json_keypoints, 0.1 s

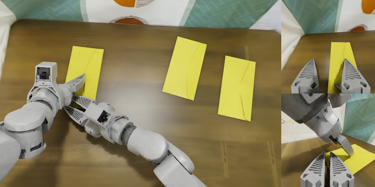R 435 234 20, 57 72 -39, 78 -62 0, 18. L 524 243 25, 64 -6 -77, -17 -98 -6, 119. Base. Camera 222 64 762, 27 -8 -96, -15 -99 4
{"right": {"points": [365.5, 148.2, 66.6, 419.4, 246.4, 19.6, 449.6, 222.5, 19.8]}, "left": {"points": [447.4, 249.6, 117.4, 512.3, 174.5, 20.6, 535.3, 311.2, 29.6]}, "base": [0.0, 0.0, 0.000]}

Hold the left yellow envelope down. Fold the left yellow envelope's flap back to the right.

{"right": {"points": [364.2, 144.8, 59.0, 417.7, 242.2, 9.9, 447.3, 218.6, 9.9]}, "left": {"points": [447.2, 246.6, 123.9, 511.6, 170.7, 27.4, 535.2, 307.4, 35.5]}, "base": [-0.3, 0.1, 0.000]}
